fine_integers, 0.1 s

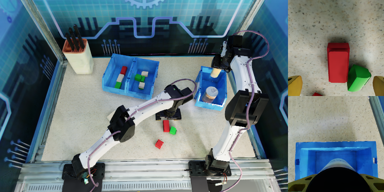R 500 -407 196, 51 -13 -85, -25 -97 0, 43. L 241 -112 74, -1 1 -100, -1 -100 -1, 73. Camera -118 22 918, 51 -2 -86, -2 -100 1
50032,-40711,19577,29328,-3633,8337,4303,24138,-11245,7387,-31318,146,114,7282

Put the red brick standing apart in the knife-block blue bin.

50032,-40711,19577,29328,-3633,8337,0,24216,-11219,7689,-31373,182,54,7368
